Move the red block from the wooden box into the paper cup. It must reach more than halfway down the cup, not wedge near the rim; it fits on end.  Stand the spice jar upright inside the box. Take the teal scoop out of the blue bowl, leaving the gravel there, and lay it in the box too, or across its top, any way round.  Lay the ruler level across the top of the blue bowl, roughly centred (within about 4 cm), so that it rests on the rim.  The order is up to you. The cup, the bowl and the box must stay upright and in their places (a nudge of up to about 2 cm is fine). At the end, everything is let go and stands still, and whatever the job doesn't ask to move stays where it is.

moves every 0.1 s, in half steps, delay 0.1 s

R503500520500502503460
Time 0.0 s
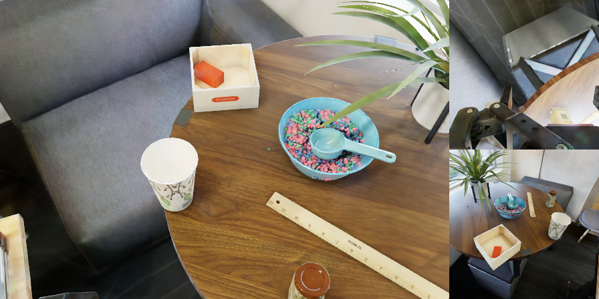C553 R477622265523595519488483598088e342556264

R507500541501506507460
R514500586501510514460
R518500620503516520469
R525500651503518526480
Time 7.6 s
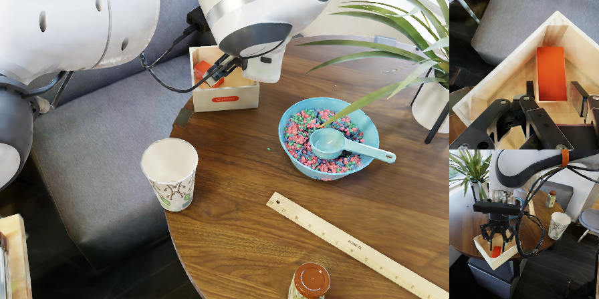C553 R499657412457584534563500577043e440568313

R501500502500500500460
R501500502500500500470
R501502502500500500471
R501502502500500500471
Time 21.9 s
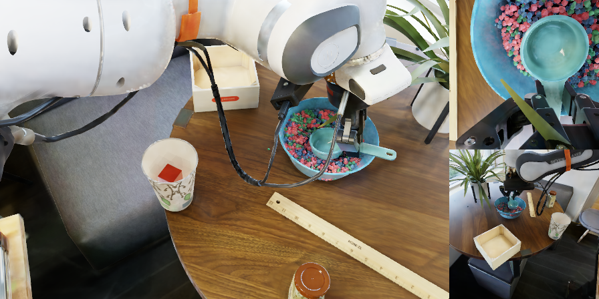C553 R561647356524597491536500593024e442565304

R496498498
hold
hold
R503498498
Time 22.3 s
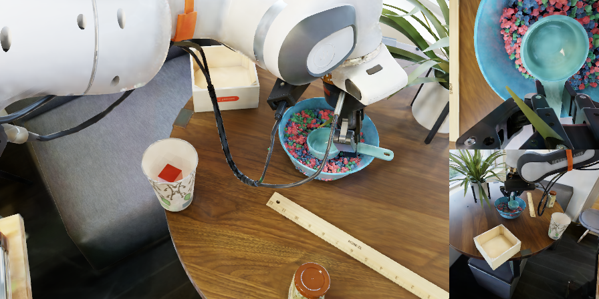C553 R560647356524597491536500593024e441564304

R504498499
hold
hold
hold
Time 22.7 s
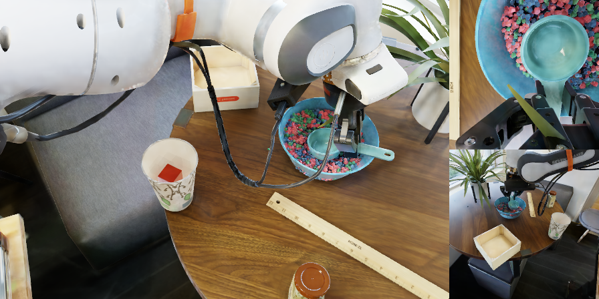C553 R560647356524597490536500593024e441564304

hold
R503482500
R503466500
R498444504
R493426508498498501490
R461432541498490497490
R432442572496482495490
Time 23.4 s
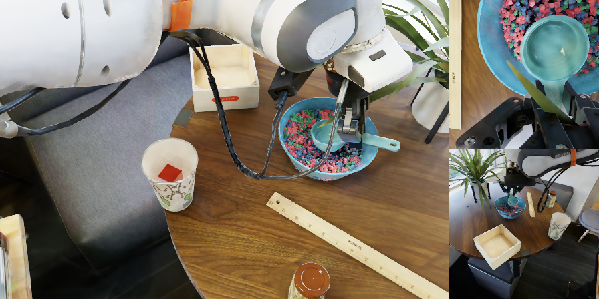C553 R561640357527596491536498593024e439562304

R403458600495474491490
R384472612494470489490
R379478615496470485490
R379482611495470484490
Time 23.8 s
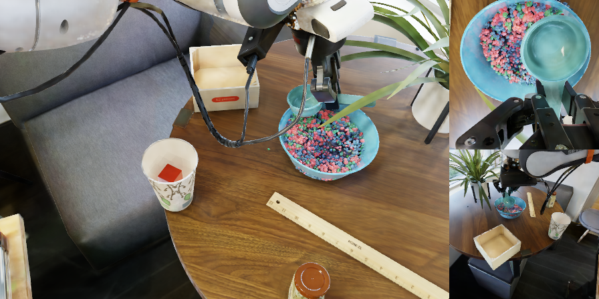C553 R549632373533594493524498597024e431558305

R380482607496470482490
R383482607496470482490
R385490606498470484490
R386496608498472484490
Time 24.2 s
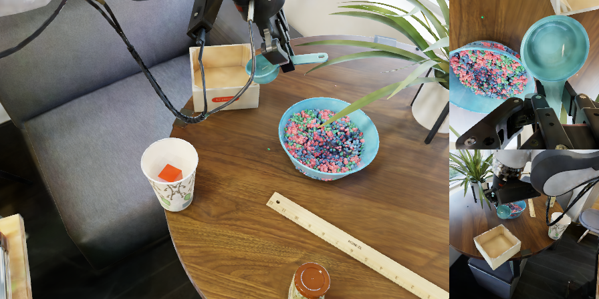C553 R531629392543590497508499600024e422553307

R397508602499474486490
R403516597497476487490
R427520575498482491490
R445522556499486493490
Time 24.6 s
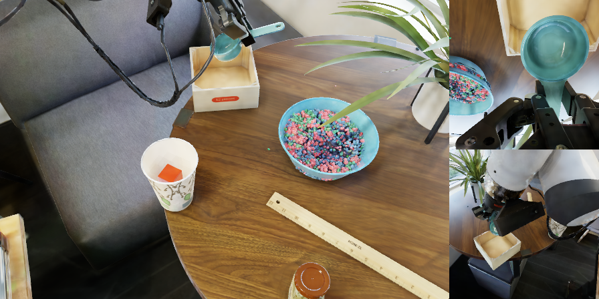C553 R515629409550586503495500600024e417551309

R474516531499492496490
R493512513
R502508506
R505506503
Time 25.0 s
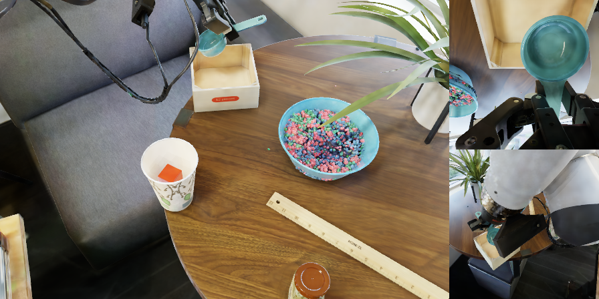C553 R509631414552585504490501600024e415551311

R505506503
R505506503
R505506503
R502506503
R502502503
hold
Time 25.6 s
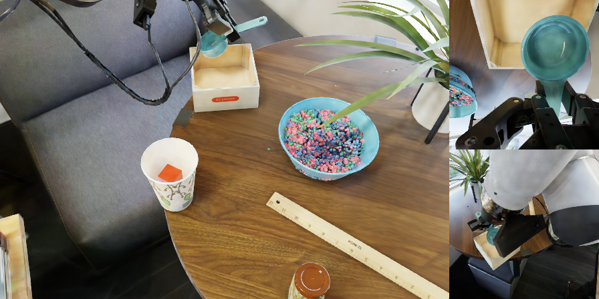C553 R510632414552585505490501600024e416551311

R500498503
R500496503
R501496502
R501496502
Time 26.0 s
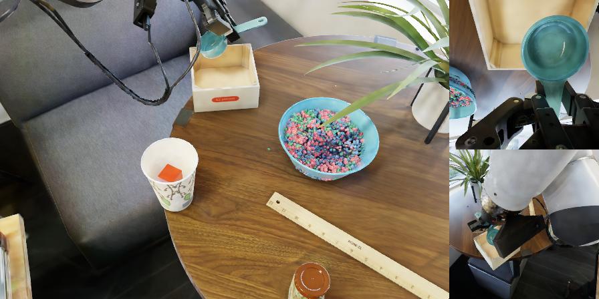C553 R510632414552585505490501600024e416552311

hold
hold
hold
hold
hold
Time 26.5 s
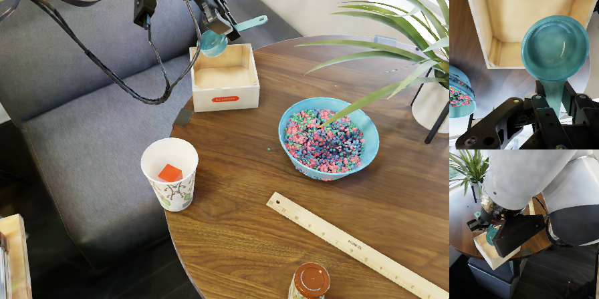C553 R510631414552585505490500600024e416552311

hold
R502526499
R502550499
R502568499
R500574497
R499558496
R498546494
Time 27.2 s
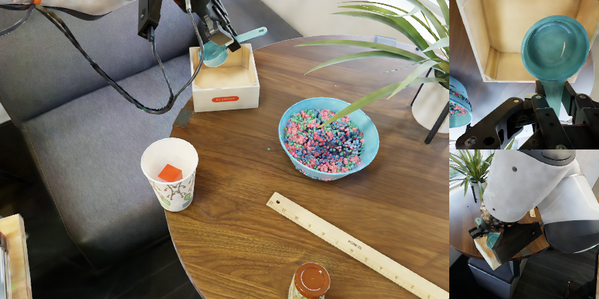C553 R510640415552585504489502599024e418553313

R498536494
R495532494
R495526494
R495524494
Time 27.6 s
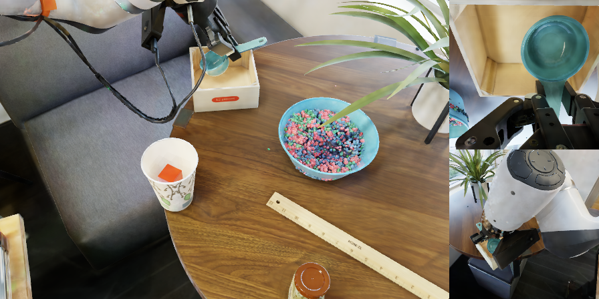C553 R511645415552585504489502599024e419555314

R495522494
R495522494
R495520494
R495520494
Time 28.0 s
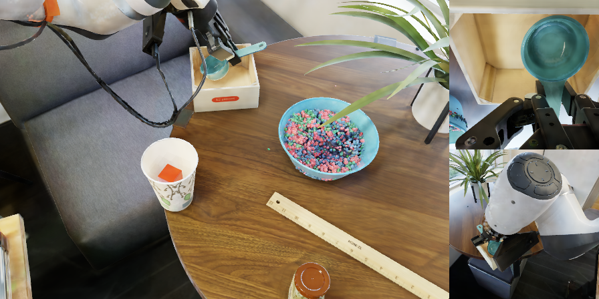C553 R511648415552585504490502599024e420555315

R495520494
R493516495
R493512495
R493506495
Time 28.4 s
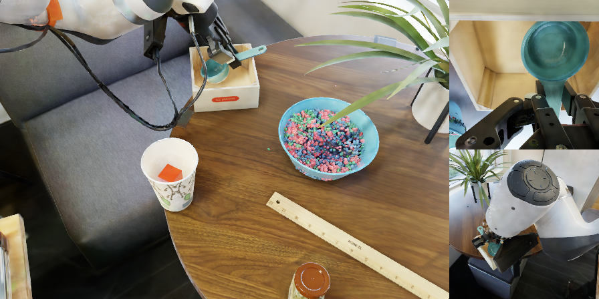C553 R511650415552585504490502599024e420556315

R492504493
R492504493
R494502492
R494500492
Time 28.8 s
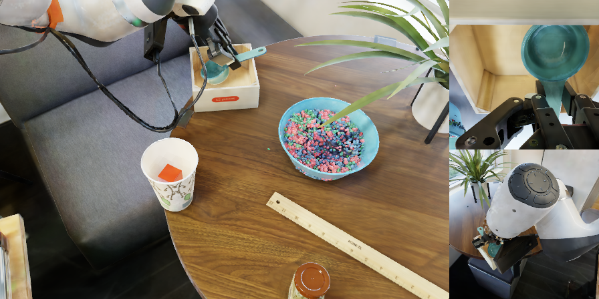C553 R511651415552585505490501599024e420556315

R495496494
R495496494
R495498494
R498498497
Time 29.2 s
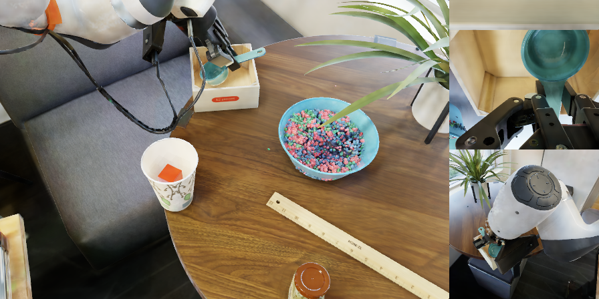C553 R510651414552585505490501600024e420556315

hold
hold
hold
R501498502500502500514
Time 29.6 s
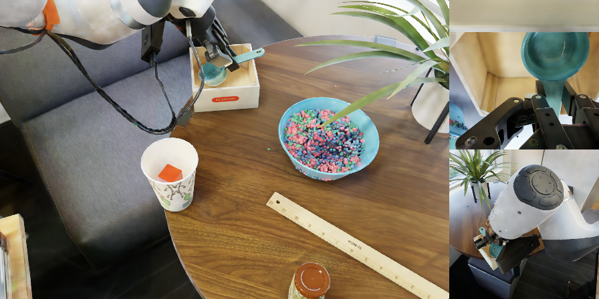C553 R510651414552585505490501600024e419555315

R501500502500502500514
R501500502500502500514
R501500502500500500506
hold
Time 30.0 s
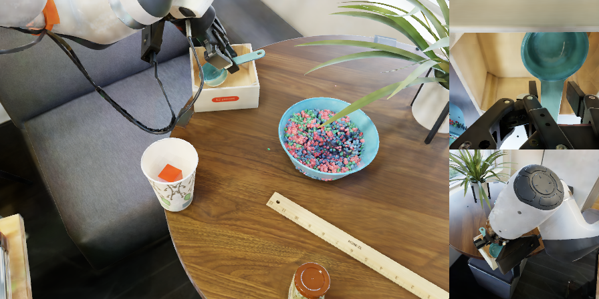C553 R510651414552585505491500600038e419555315

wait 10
R500482500
R499464498
R497438492
R494418487
R498408446499508508531
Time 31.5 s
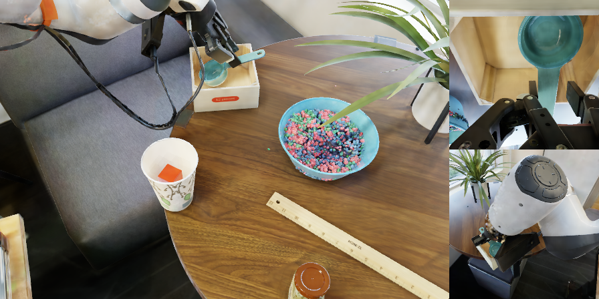C553 R511646415554584506490499600038e418554313

R501404410500516516531
R510432365502524522528
R517462334504528525518
R516492314504530528508
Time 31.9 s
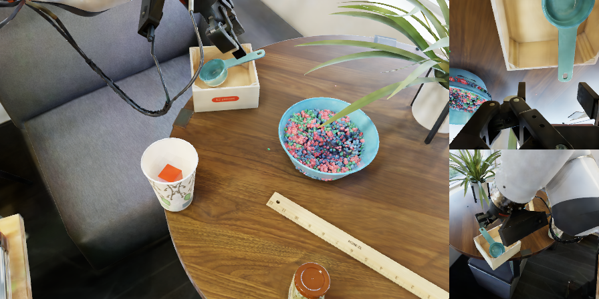C553 R514632404550587503499497600064e415549307

R513508306505532529500
R510510309505532529500
R505508313505532529500
R503504317507530528500
